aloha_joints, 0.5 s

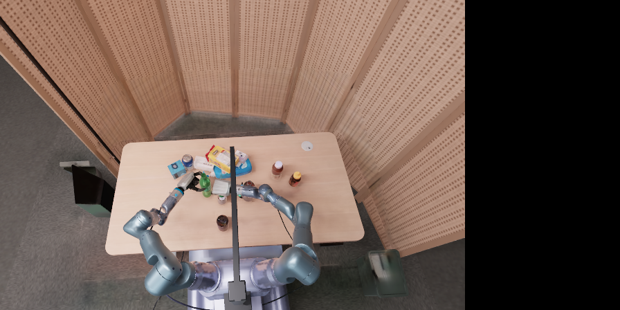R joints 56 -114 56 -50 -31 -27 -114, 435 55 110, -7 0 -100, 7 100 0, 31, tips -26 95 110, -45 124 133, -46 75 91, -54 66 71, -70 68 55. L joints -51 -95 9 -53 74 54 -60, 480 146 147, -7 -92 -40, 100 -7 0, 52, tips -4 89 123, 11 137 141, 18 75 88, 38 79 89, 57 85 84. Camera -104 -6 1432, 51 -1 -86, -4 -100 -2
[-0.885, -1.650, 0.150, -0.922, 1.283, 0.936, -1.054, 0.52, -0.004, 0.089, 0.123, 0.011, 0.137, 0.141, 0.018, 0.075, 0.088, 0.038, 0.079, 0.089, 0.057, 0.085, 0.084, 0.974, -1.986, 0.980, -0.881, -0.540, -0.465, -1.982, 0.31, -0.026, 0.095, 0.110, -0.045, 0.124, 0.133, -0.046, 0.075, 0.091, -0.054, 0.066, 0.071, -0.070, 0.068, 0.055]

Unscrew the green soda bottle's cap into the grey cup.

[-0.885, -1.650, 0.150, -0.922, 1.284, 0.936, -1.054, 0.12, -0.004, 0.089, 0.123, 0.011, 0.137, 0.141, 0.018, 0.075, 0.088, 0.038, 0.079, 0.089, 0.057, 0.085, 0.084, 0.959, -2.016, 0.987, -0.878, -0.544, -0.425, -1.997, 0.00, -0.026, 0.095, 0.111, -0.045, 0.124, 0.133, -0.046, 0.075, 0.091, -0.054, 0.066, 0.071, -0.070, 0.068, 0.055]
